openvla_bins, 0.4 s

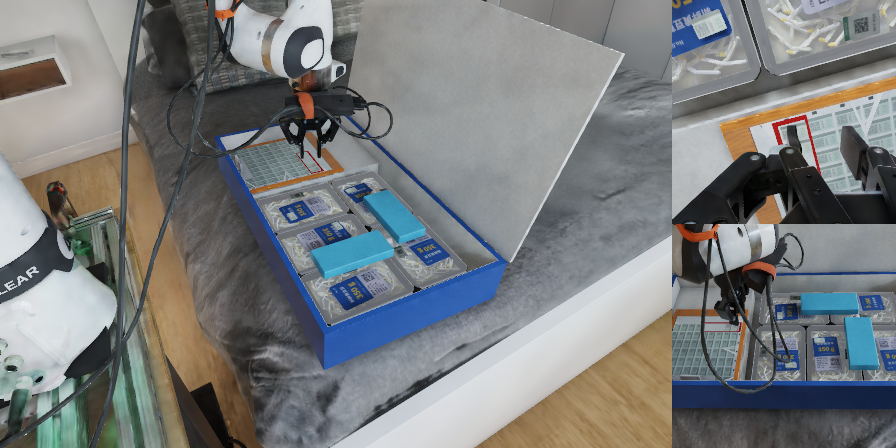R -60 -167 1021, -3 74 68, -99 9 -14, 36. Camera 682, -11 -75 -65

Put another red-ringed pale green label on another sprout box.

123 133 156 128 106 109 104
